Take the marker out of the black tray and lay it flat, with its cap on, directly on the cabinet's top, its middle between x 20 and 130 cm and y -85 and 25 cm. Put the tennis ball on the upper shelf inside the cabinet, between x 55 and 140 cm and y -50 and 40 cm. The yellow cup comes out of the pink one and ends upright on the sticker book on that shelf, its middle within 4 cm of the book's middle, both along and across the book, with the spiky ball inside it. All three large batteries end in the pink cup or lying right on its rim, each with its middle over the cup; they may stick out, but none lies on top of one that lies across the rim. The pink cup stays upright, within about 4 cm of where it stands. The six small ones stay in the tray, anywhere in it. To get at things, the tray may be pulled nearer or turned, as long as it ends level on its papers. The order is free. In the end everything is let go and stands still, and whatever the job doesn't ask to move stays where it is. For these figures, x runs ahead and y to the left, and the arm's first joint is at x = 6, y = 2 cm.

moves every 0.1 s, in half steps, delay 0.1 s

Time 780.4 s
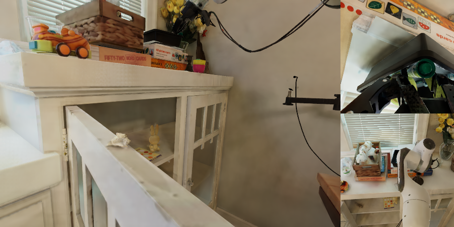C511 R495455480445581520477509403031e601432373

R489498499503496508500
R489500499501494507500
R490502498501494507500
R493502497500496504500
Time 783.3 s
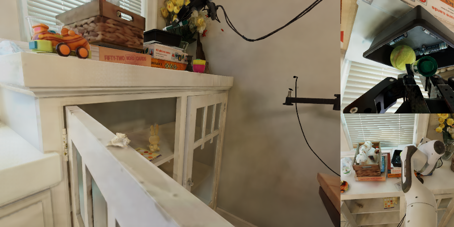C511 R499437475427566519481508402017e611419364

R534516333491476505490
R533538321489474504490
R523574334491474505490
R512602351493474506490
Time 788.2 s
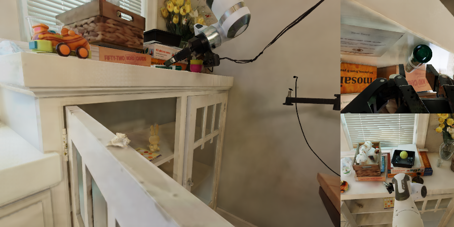C511 R492489429418556490512499401037e616409350

R521430508502514463500
R530428512498530462509
R537436515495540463509
R543452520494552466514
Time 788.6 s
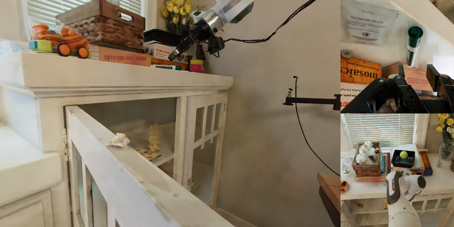C511 R497480430430572497501497400046e617407345

R548468525493558468506
R547480527493562472512
R545484526494564475506
R547484527495564478514
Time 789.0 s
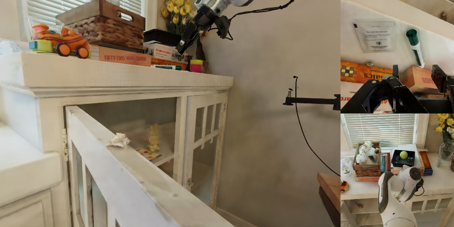C511 R506475434446583511471494404057e619404339

R547480527497564479509
R558478532500566485515
R568476534503568488508
R583478543511566501514
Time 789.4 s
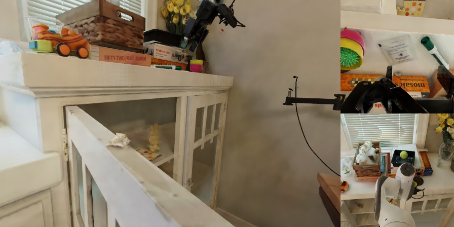C511 R515472440461588527440498420074e622403335

R595482551519562511507
R592486554529550523510
R588492552536540528500
R567498536531528523506
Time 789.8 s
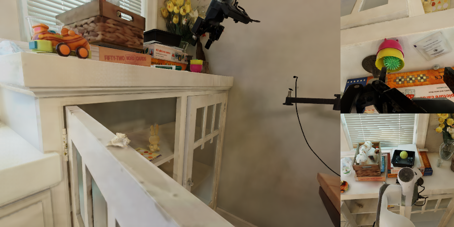C511 R529469449467582547419501441087e625401330

R548500520524518520500
R520498505516508514500
R503494499511502510500
R492492498506500505500
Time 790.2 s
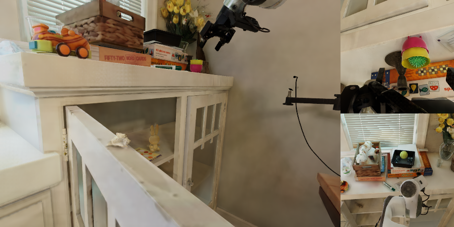C511 R537470452466575556415500448088e628401326

R489492499505498503500
R488492501505498503500
R488494501505498503500
R488496501
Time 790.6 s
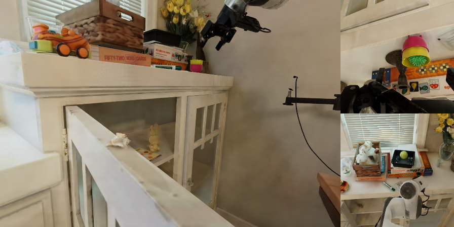C511 R536469452465574557415500448088e628400325

R491500500
R494500499
R497500501
R498500504
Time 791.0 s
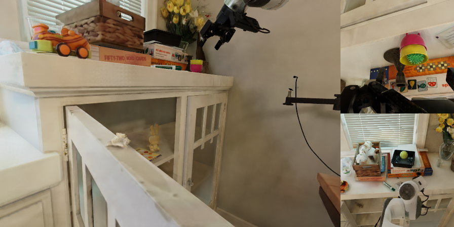C511 R535469451464573558415500448088e628400325

hold
hold
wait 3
R474524523
R451546543500498500500
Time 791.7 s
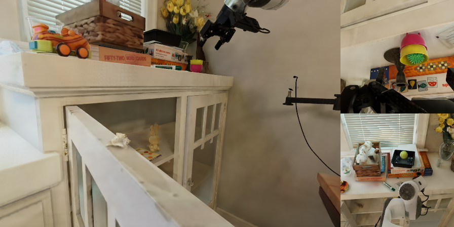C511 R535469452465573558415500448088e627401327

R443564560
R441574570
R452562564
R463546556
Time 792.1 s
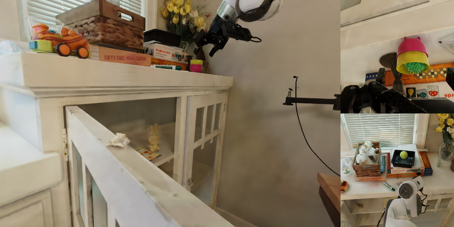C511 R529479458465573558415501447088e624402335

R473522538
R482504525
R488494516
R492490512
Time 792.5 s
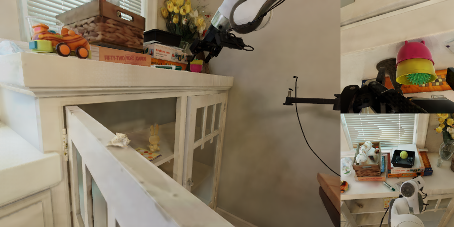C511 R527482461464573558415500447088e622404341

R494492508
R495498506
R497502505
R498504504
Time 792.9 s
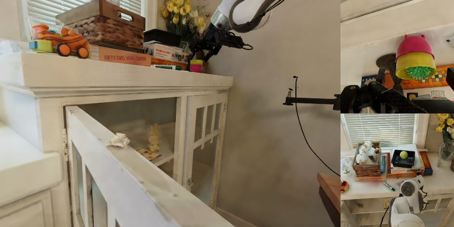C511 R526481462463573558415500447088e622405342

R500504500
hold
hold
hold
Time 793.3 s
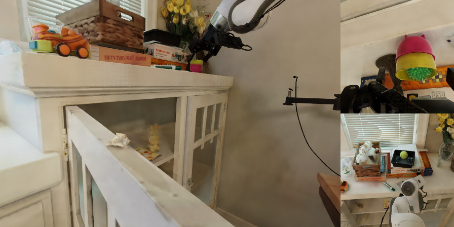C511 R526482463463573558415500447088e621405342

hold
hold
hold
hold
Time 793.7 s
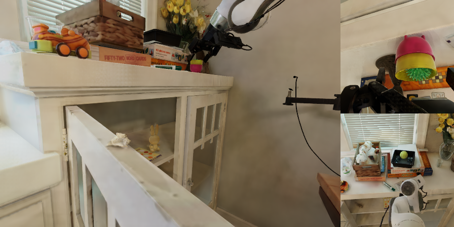C511 R526482463464573558415500447088e621405342

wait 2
R503498499500500500460
R503498499500500500460
R503498499500500500460
R501498498500500500460
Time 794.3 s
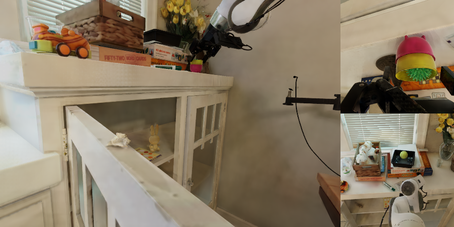C511 R526482463464573558415500447064e621405342

R501498498500500500460
R501498498500500500460
R501498498500500500460
R501500498500500500460
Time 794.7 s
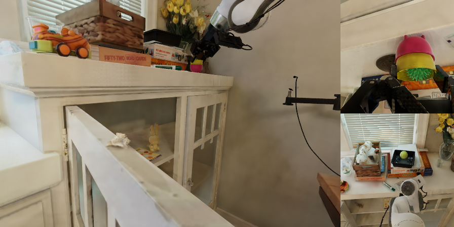C511 R526482463464573558415500447056e621405342

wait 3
R495500502
R489500506
R483490508
R480478510
R482454511
R483436512
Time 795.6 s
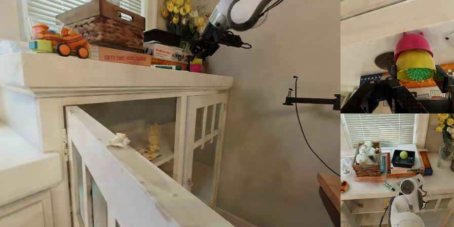C511 R525479463464573558415501447056e621405341

R492426498
R500424482
R519444445496500498490
R536464413495502497490
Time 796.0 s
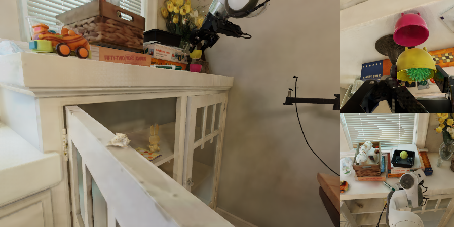C511 R525468462464573558414500448056e623403337

R551492378494504495490
R562514353492506494490
R550548351492508494490
R533574359493510497490
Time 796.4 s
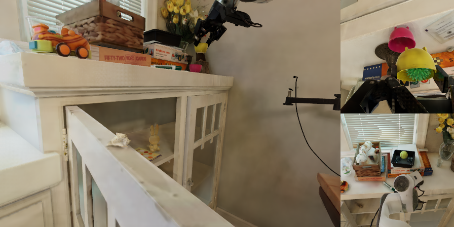C511 R530467446468576556414500450056e627401325

R505610381493508497490
R486636403495508497490
R468652427496506498490
R454660443497506501490
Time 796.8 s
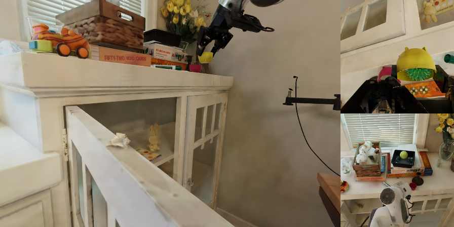C511 R529484428473580554412502453056e627400318

R443660451496504505490
R434658456493502506490
R428654455489500508490
R425652454489500508490
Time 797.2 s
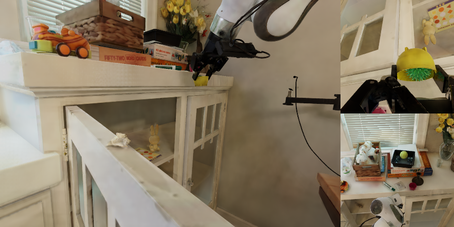C511 R525507419478580555410506456056e622402327

R416652454487500509490
R411656454488502507490
R405662462489498508490
R400670469491496509490
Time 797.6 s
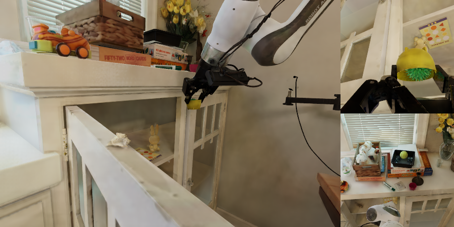C511 R517528412478581554410504456056e616407344

R397676489493490510490
R395680506496484509490
R392680529501478512490
R391678544503474512490
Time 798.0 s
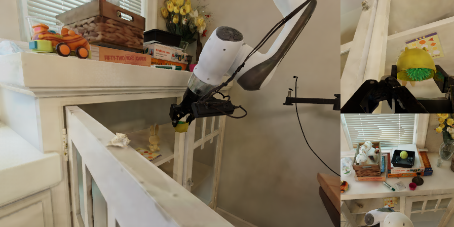C511 R506549411472579554413503450056e606420362

R388666556505472513490
R387656562505472513490
R382626568503478512490
R378602571499484511490
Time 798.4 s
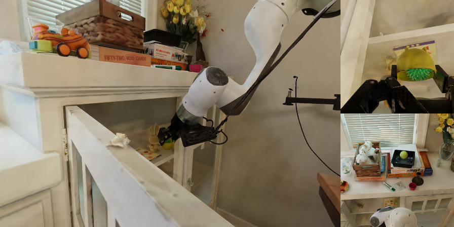C511 R494569421462575555420504440056e596439375

R377576569498490508490
R377556564497490507490
R391548553496490505490
R406544544494490504490
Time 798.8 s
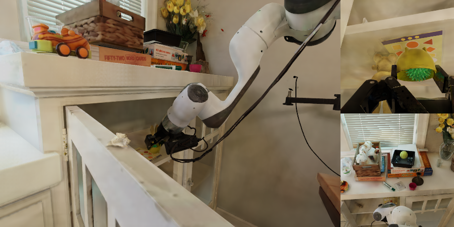C511 R479575433459572556421503439056e590455380

R433548526492492503490
R453550511492492503490
R470546499492492503490
R479536492492492503490
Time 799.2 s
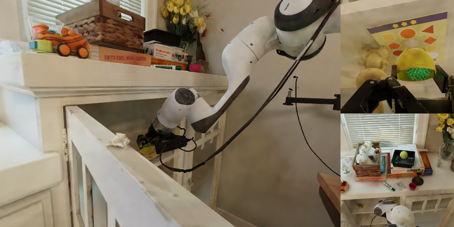C511 R473579438459572556421503438056e587464381

R484528488492494503490
R486520487493494501490
R487518485493494501490
R488518483493494501490
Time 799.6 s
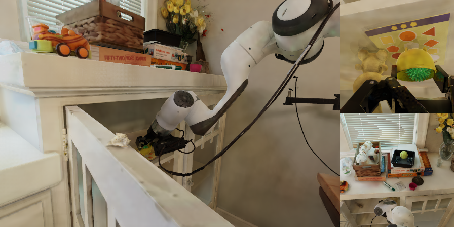C511 R472580438458572555422502438056e586466381

R491518487493494501490
R494516493496496500490
R497510496
hold
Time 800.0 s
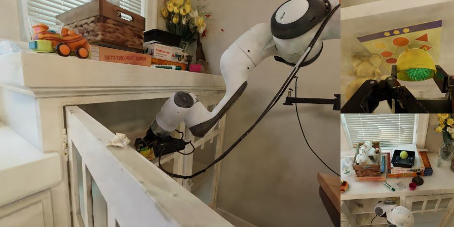C511 R471583437457573552423500436056e586468381

hold
hold
hold
hold
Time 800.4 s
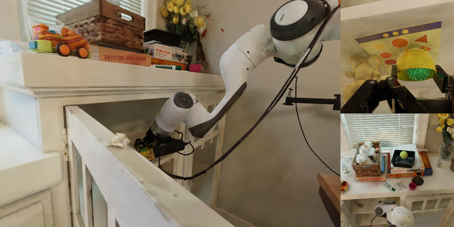C511 R470583437456573552423500436056e586469381

hold
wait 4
R504498502500500500519
R504498502500500500519
R502498501500500500519
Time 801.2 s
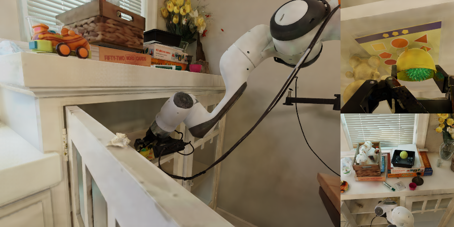C511 R470583437456573552423500436062e586469381

R502498501500500500512
hold
hold
hold
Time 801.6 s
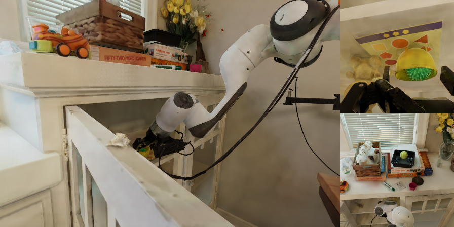C511 R471582437456573552423500436074e586467381

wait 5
R511490490
R521482479
R551466453
R577448430
R606426410500504500500
R629406399500508500500
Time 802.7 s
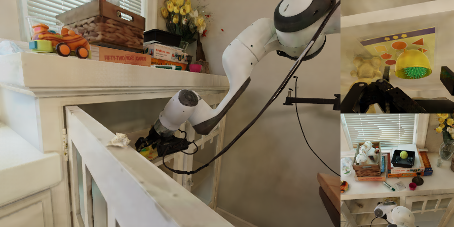C511 R476579430455574551424499435074e589458380

R637382396499518497506
R640364400500528496506
R634348406501534494509
R629338413500538491500
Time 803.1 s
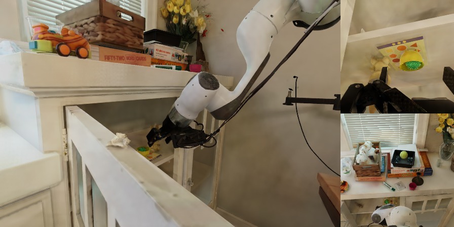C511 R491563417460577551419497441081e597436372

R622328433502532492507
R614320454503524493500
R600316485506510492500
R586314505505498494500
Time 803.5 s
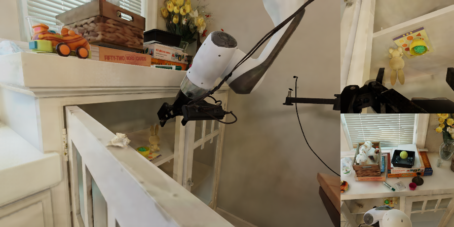C511 R503539409469578554412497453088e607416355

R568324519504492495500
R557338524504488495500
R548358520504486495500
R539372516504484497500
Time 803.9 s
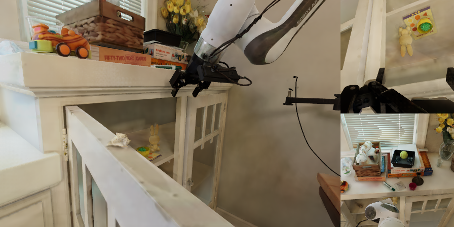C511 R511513414468578553413498451088e618405338

R535382514502484496500
R534384516502484496500
R533376515503484495500
R531368514503482495500
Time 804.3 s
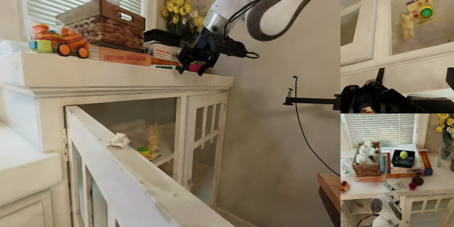C511 R515493420464578551416497445088e624401325

R532356517503482495500
R530348521501480494500
R516342532501480494500
R502342543499480493500
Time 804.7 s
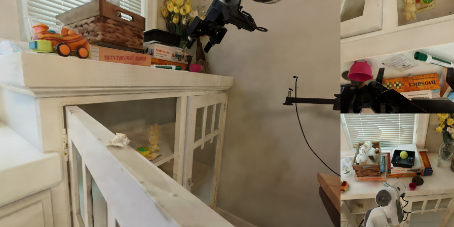C511 R521469425460576551421498439088e631400317

R474358565500480496500
R450374587502482496500
R417406611503484499500
R388436631504486502500
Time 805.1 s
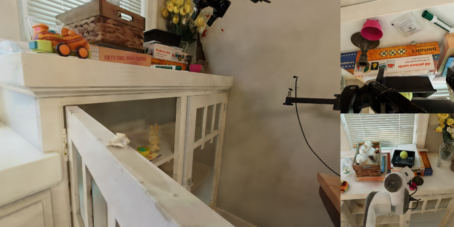C511 R521445435455573551424500434088e632400320

R362470645505488504500
R347494653506492505500
R339506654506494505500
R338506658510494507500
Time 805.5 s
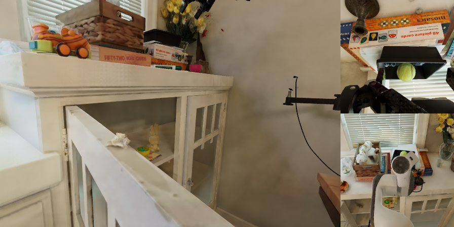C511 R507438454451569553426499432088e621404336

R350504646512496508500
R365502633512496508500
R393504602509496504500
R413504577508498502500
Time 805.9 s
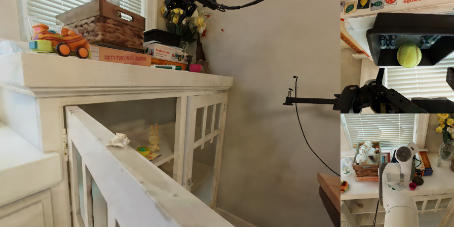C511 R491438472447564555427498432088e608413351

R440506549505498498500
R459508527
R472512513
R479514508
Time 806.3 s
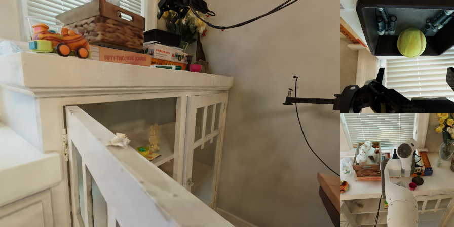C511 R486436477445561557427498431088e602418358

R482518505499498493500
R483522503499498493500
R483518503
R487512505
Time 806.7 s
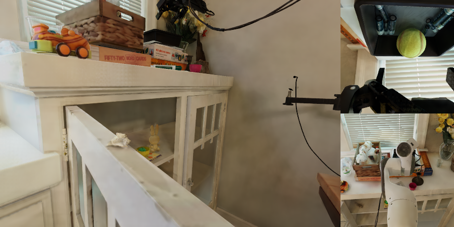C511 R484438477446563556428500431088e601420359

R492504503
hold
R503494499
R504496497
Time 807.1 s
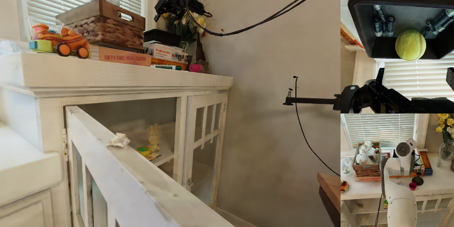C511 R483439478447563556428501431088e600421360

R504498495
R503500495
R503502495
R504502495
R503502495
R504502495
R504502495
R504502495
R504502497
R486526511501500503500
R469550528
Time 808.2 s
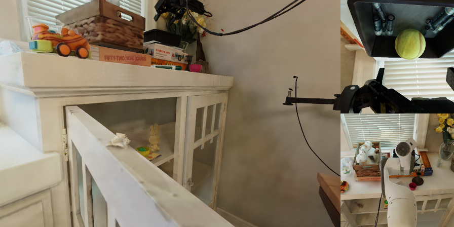C511 R483439478447563556428500431088e599422361

R454572542
R440584558504500506500
R435574563506500507500
R436562561507500508500
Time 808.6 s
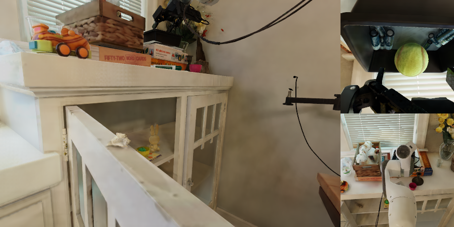C511 R479451482447565554428500431088e596427364

R446536550508500506500
R455516541508500506500
R466498530508500506500
R474490523508500506500
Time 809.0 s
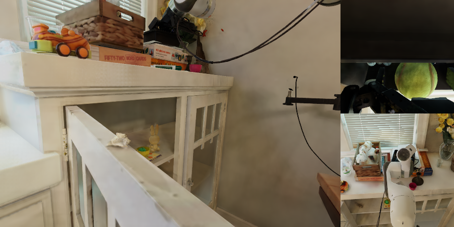C511 R475457486447564555428499431088e592434368

R479490517507500503500
R481490513507500503500
R481494513505500503500
R482496511505500503500
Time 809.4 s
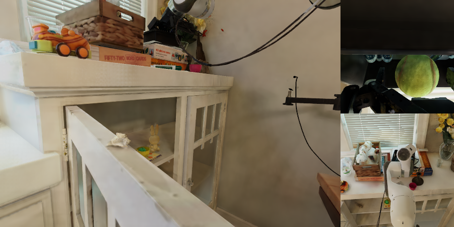C511 R474456487446564555428499431088e591436369

R485496513
R490494511
R496488509
R499486506
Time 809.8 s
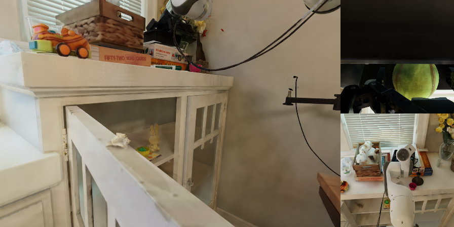C511 R472457488446563556428500431088e590438370

R501488503
R502494501
hold
R501504498
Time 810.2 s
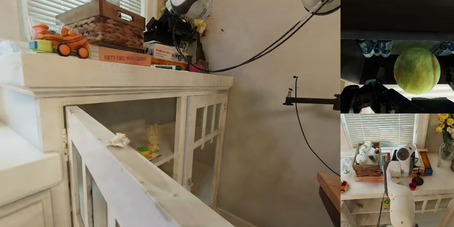C511 R472455489445562557428500431088e589439370

R501504498
R501504498
R501502498
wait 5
R501502498500500500460
R501502498500500500460
R501502498500500500460
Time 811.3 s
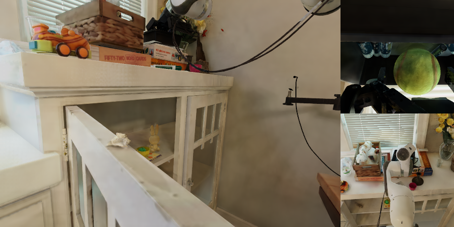C511 R472456489445562557428500431074e589439370

R501500498500500500460
R503500499500500500460
R503500499500500500460
R504500497500500500460
